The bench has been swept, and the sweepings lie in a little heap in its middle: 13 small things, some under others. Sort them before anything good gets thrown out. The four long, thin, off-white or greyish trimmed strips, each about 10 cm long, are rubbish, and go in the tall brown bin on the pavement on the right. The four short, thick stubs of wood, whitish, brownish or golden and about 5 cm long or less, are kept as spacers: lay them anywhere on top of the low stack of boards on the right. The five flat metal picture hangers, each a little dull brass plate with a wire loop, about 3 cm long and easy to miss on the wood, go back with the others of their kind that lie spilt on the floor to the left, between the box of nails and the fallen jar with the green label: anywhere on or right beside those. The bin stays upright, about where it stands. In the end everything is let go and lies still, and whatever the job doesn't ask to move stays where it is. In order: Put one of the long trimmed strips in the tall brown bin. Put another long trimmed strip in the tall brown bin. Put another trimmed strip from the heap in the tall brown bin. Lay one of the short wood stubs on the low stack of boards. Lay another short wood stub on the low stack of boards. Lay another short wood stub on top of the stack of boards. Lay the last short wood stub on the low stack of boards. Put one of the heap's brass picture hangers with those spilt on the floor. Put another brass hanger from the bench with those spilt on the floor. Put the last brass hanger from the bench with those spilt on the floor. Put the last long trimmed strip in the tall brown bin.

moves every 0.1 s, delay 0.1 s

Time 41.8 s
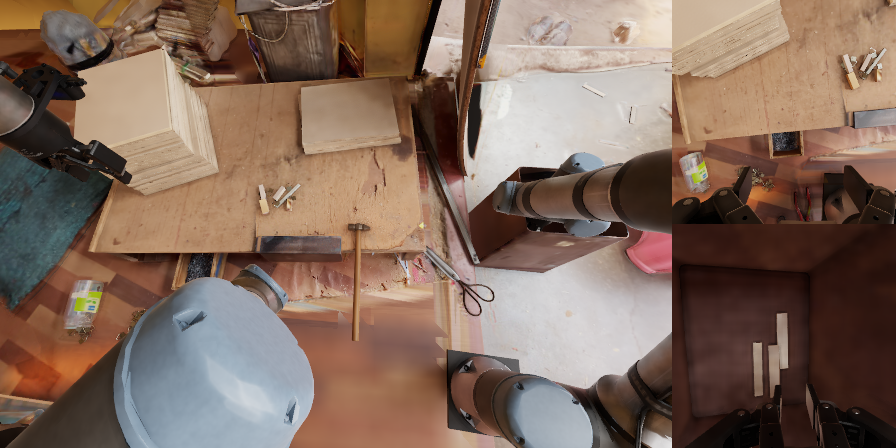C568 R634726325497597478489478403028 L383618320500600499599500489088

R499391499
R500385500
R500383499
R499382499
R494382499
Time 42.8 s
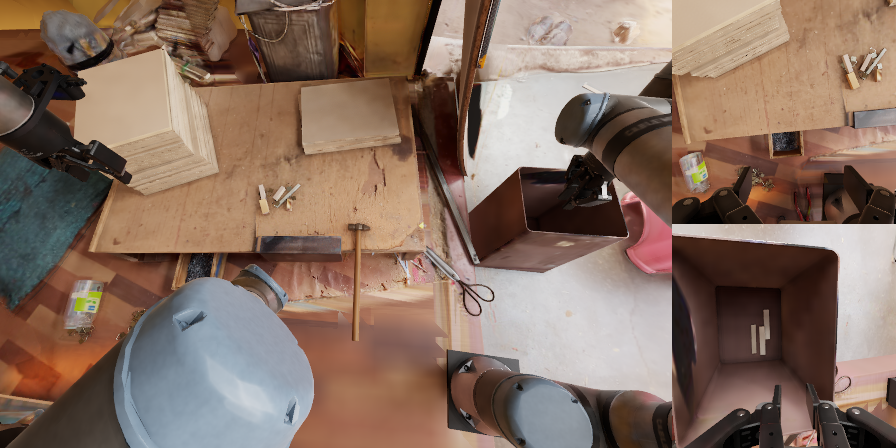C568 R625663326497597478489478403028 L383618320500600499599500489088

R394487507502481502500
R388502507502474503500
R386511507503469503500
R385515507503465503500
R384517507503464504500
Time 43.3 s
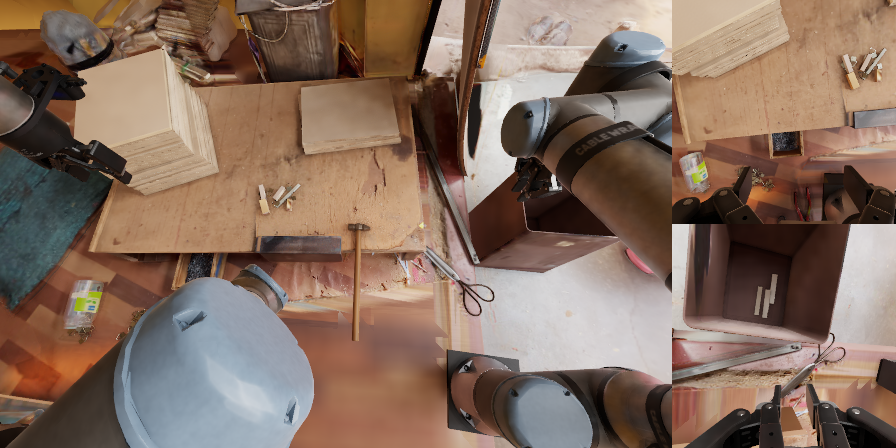C568 R596661328500598479508479403028 L383618320500600499599500489088

R384517507503463504500
R384518507503463504500
R384518507503462504500
R384519507503462504507
R384519507503462504507
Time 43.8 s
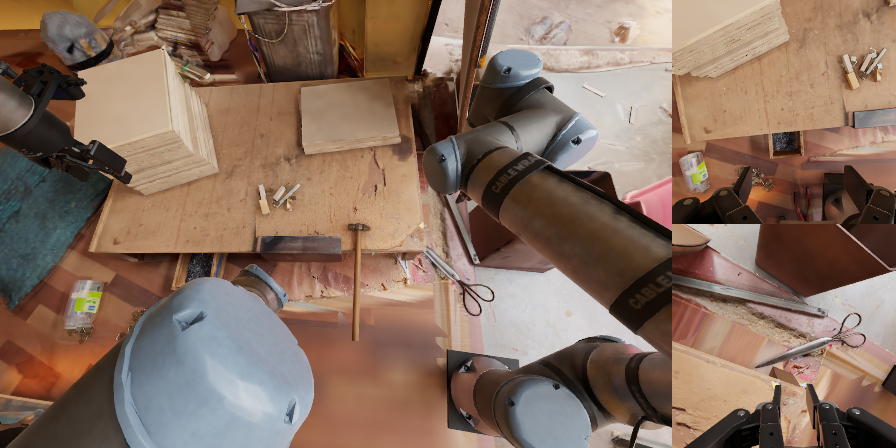C568 R561666331503598483545483412028 L383618320500600499599500489088

R384519507503462504507
R383518508503462504507
R383518508503462504500
R383518508503462504500
R383519508504462504500
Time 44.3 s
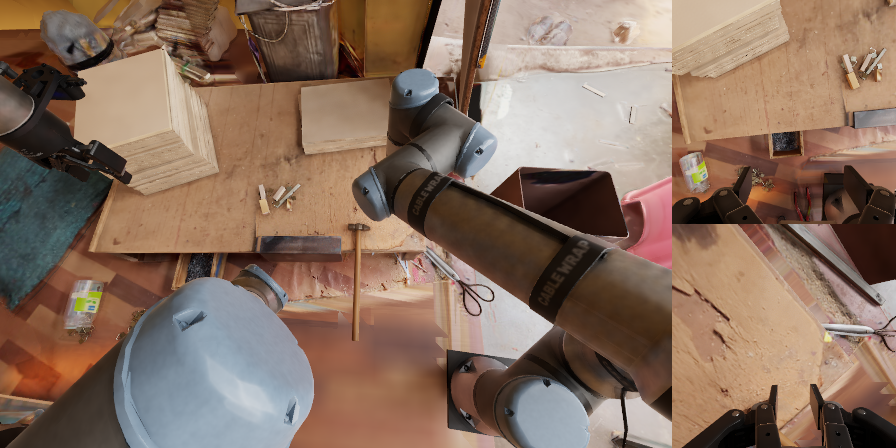C568 R523672333505599488578489439035 L383618320500600499599500489088

R383519508504462504500
R383519508504462504500
R383519508504462504500
R383519508503462504500
R383519508503463504500
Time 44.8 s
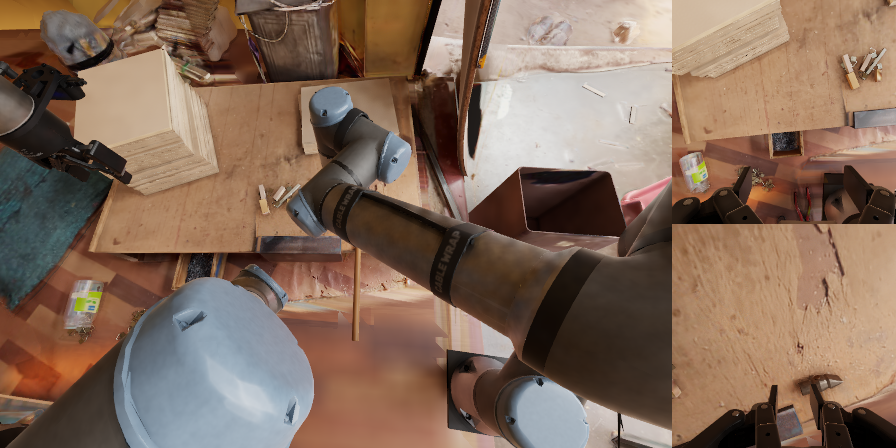C568 R492677336504600493595494470035 L383618320500600499599500489088

R383519508503463504500
R383519508503463504500
R388518508503464503500
R394517507503466503500
R410514506503471503500
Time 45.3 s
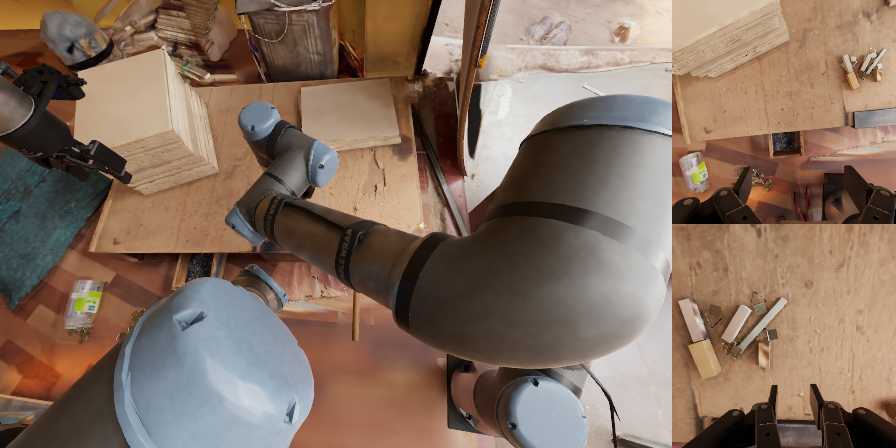C568 R454684339502600498599498511035 L383618320500600499599500489088

R425512504503475502500
R444509503502481502500
R460507502502486501500
R474504501501491501500
R485502500500495500500
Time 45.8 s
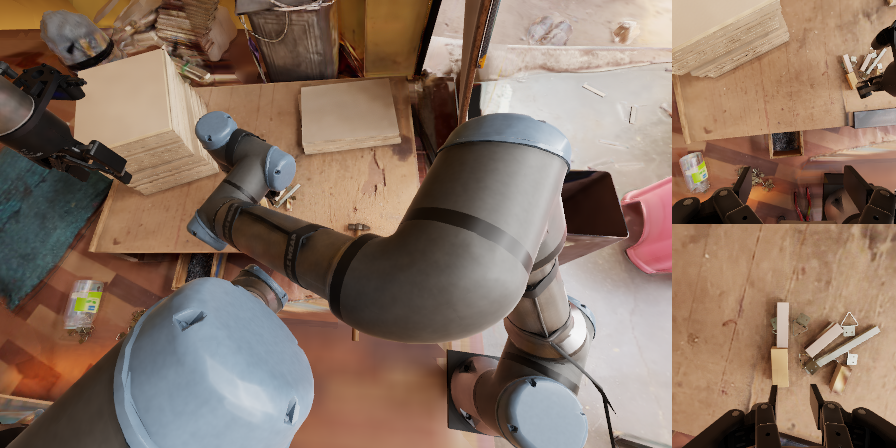C568 R436687340500600500595500532035 L383618320500600499599500489088

R492501500
R496500499
R498500499
R498500499
hold
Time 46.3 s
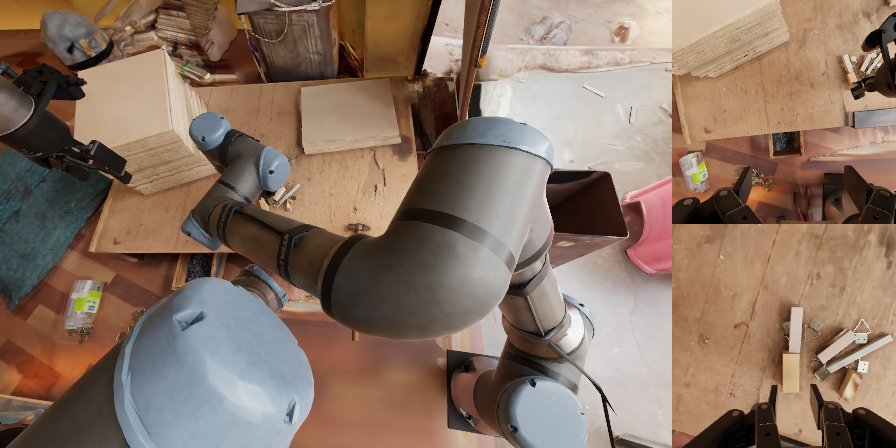C568 R434687340500600500594500534035 L383618320500600499599500489088

hold
hold
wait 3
R498508505501500500495
R496515509501500500495
R496522509501500500495
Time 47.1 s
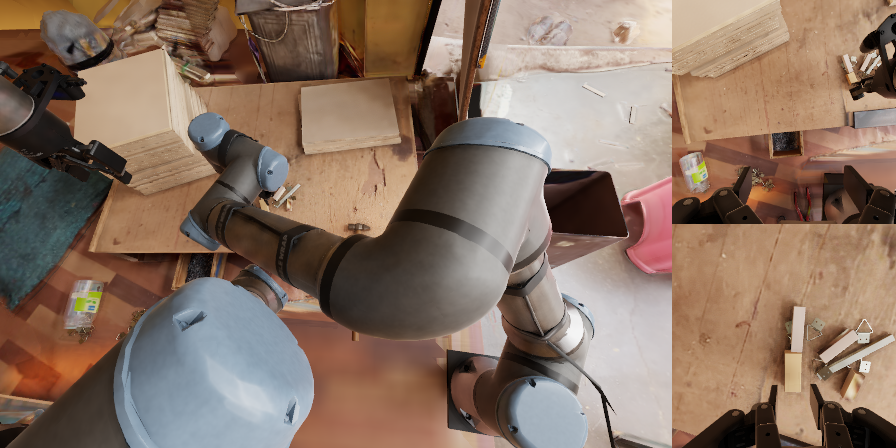C568 R433688340500600500594500534035 L383618320500600499599500489088

R497526508
R499525506
R500522504
R501516503
R502512502
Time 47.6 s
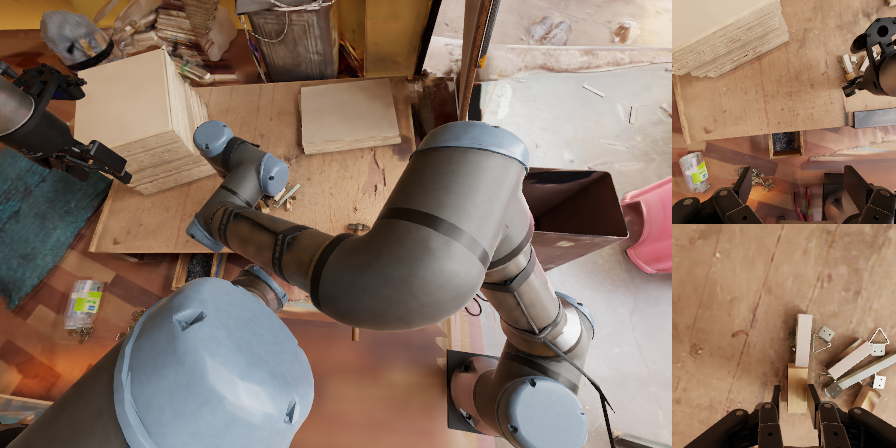C568 R432695342500600500594500534030 L383618320500600499599500489088

R502507502500500500470
R501504502500500500470
R501502502500500500470
R501502502
R501495502500501500479
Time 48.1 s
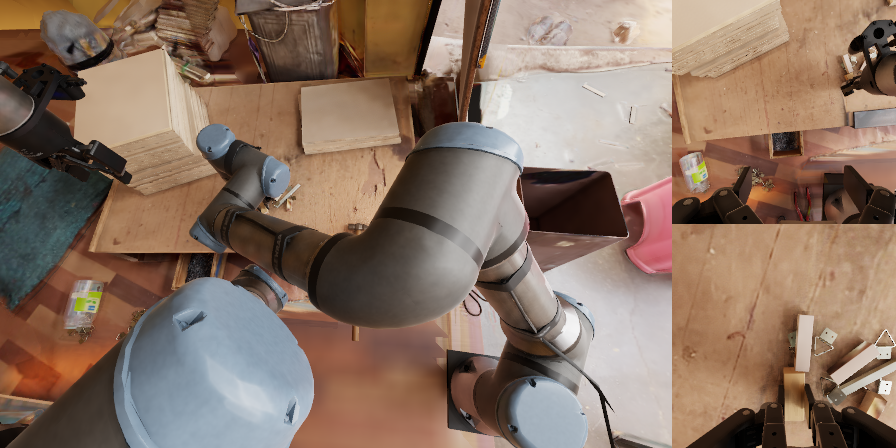C568 R432696342500600500594500534020 L383618320500600499599500489088

R501490502500501500481
R501477501500501500481
R500464501500500500481
R499456501
R499453501
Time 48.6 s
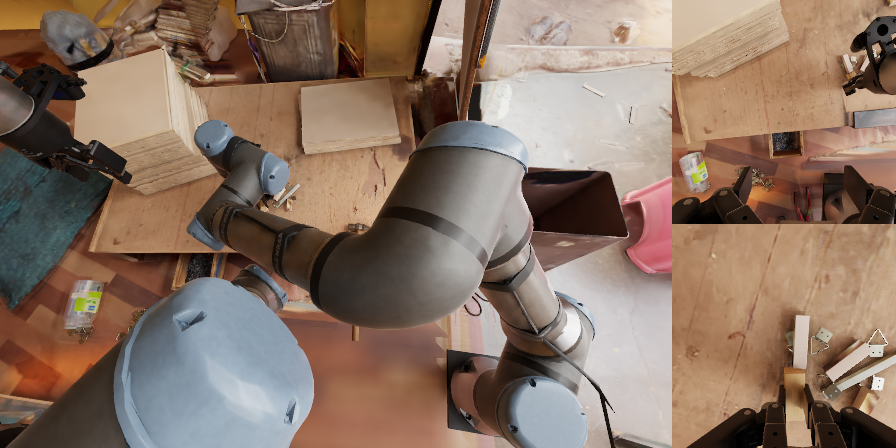C568 R433691342500600500594500534019 L383618320500600499599500489088

R500460501
R500467500
R500477500
R500484500
R500490500
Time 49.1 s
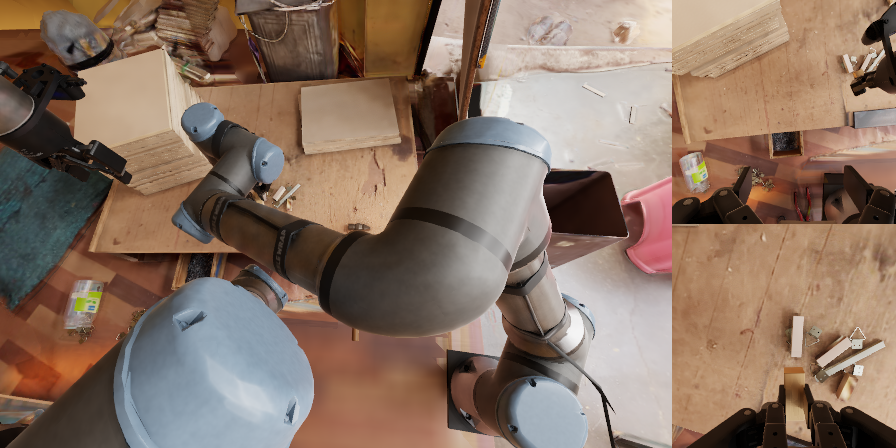C568 R433682342501600500594499534019 L383618320500600499599500489088

R500493501
R499495501
R499497501
R500499500
hold
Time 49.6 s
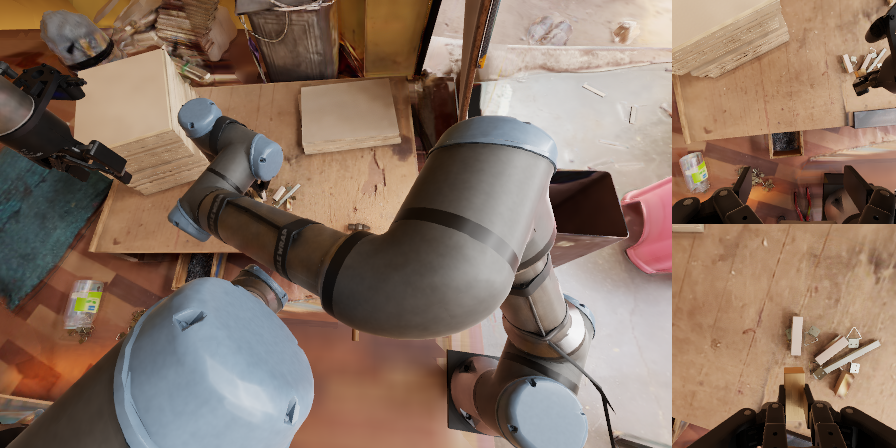C568 R432680342500600500594500534019 L383618320500600499599500489088

hold
R500502500
R500503500
R500502500
R500502500
R501502500
R501502500
R507501508
R514500517
R528499534
R539497549
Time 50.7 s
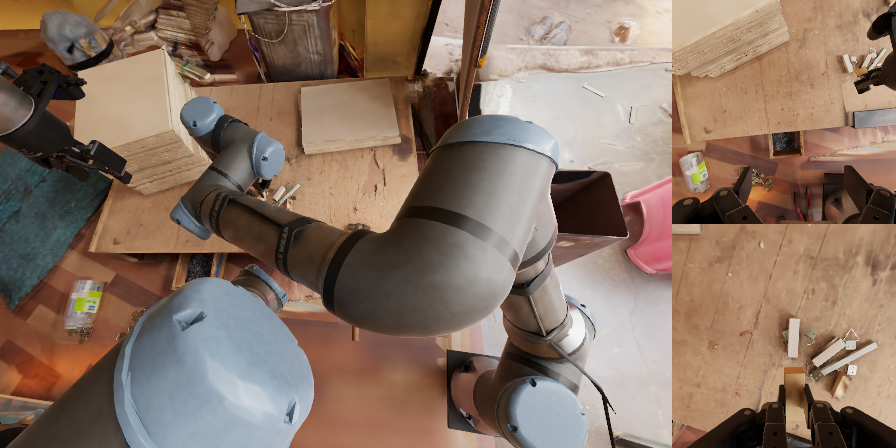C568 R434681344500600500594500534019 L383618320500600499599500489088

R552496565
R561495576
R567495584
R570495587
R572494589
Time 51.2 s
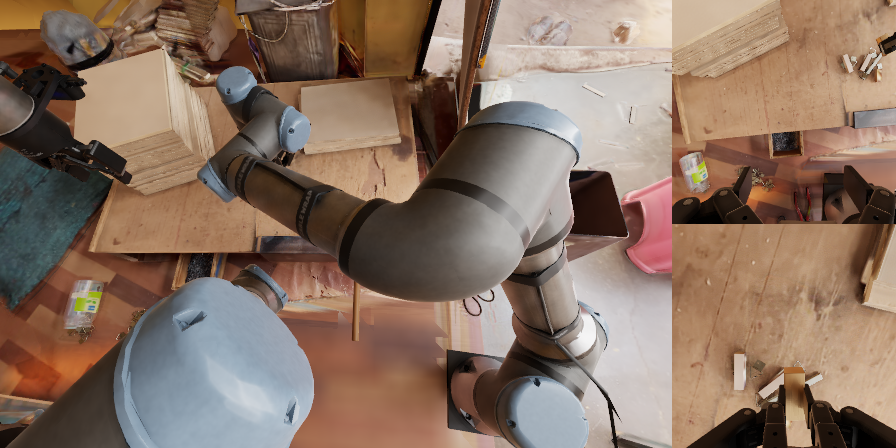C568 R451680366500600500594500534019 L383618320500600499599500489088

R573494590
R573494591
R574494591
R574494591
R574494591
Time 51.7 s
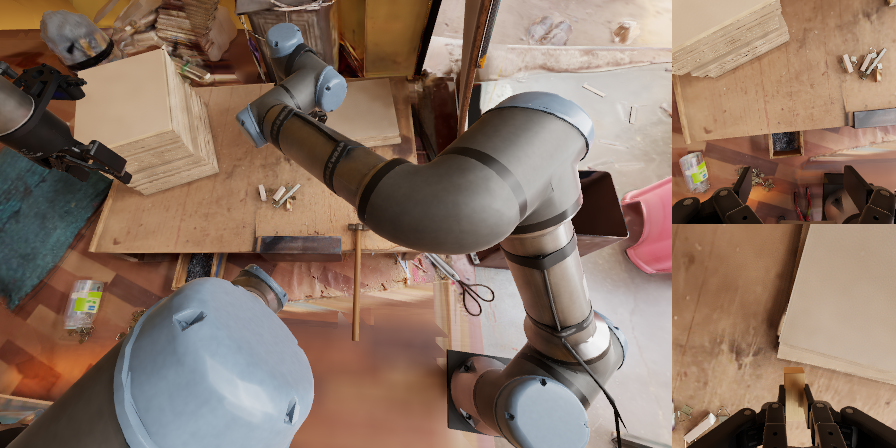C568 R473679394500600500594500534019 L383618320500600499599500489088

R573495589
R572496588
R562508575
R551520562
R535527542
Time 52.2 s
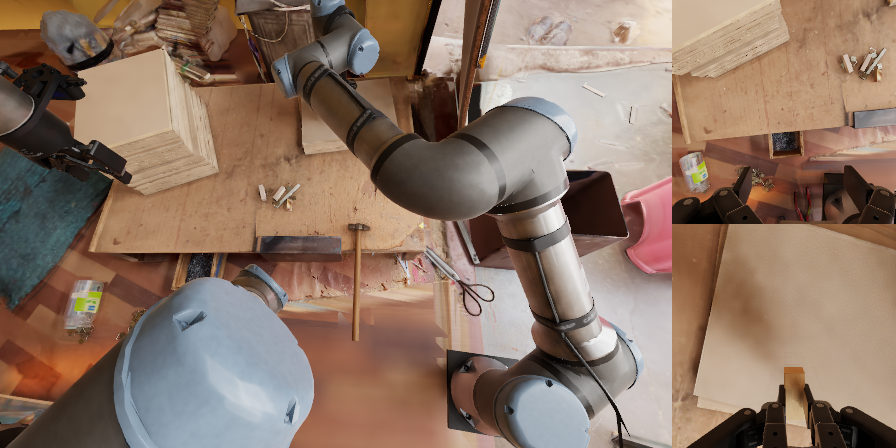C568 R493679419500600500594500534019 L383618320500600499599500489088

R522530526
R512526514
R506521507
R502514504500500500514
R501508502500500500513
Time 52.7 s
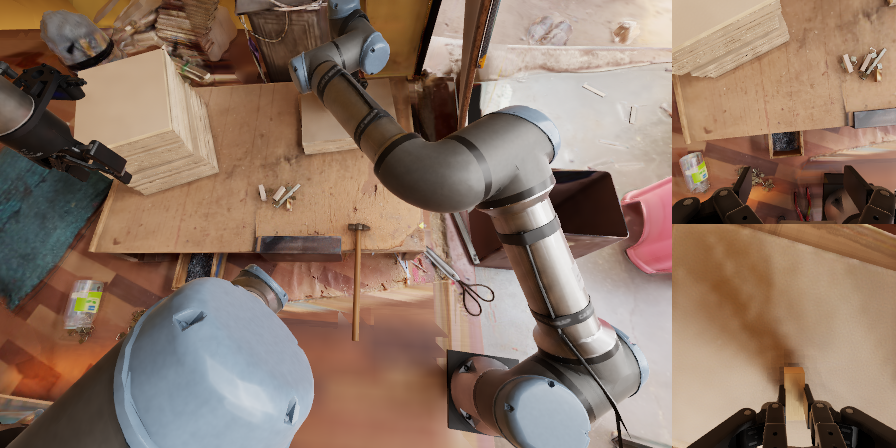C568 R498687426500600500594500534019 L383618320500600499599500489088

R500505501500500500513
R500502501500500500513
R500500501500500500513
hold
hold
